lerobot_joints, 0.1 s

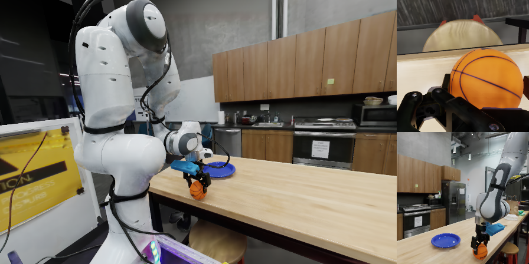R joints 9 -1 -13 -167 0 169 5, 342 -20 42, 1 1 -100, 16 99 1, 88. Camera -245 -382 477, 85 48 -21, 47 -88 -9
{"j1.pos": 9.4, "j2.pos": -0.7, "j3.pos": -13.2, "j4.pos": -166.7, "j5.pos": 0.2, "j6.pos": 168.8, "j7.pos": 5.1, "grip.pos": 100}

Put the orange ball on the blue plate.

{"j1.pos": 9.6, "j2.pos": 1.5, "j3.pos": -13.1, "j4.pos": -165.3, "j5.pos": 0.9, "j6.pos": 168.9, "j7.pos": 3.3, "grip.pos": 100}
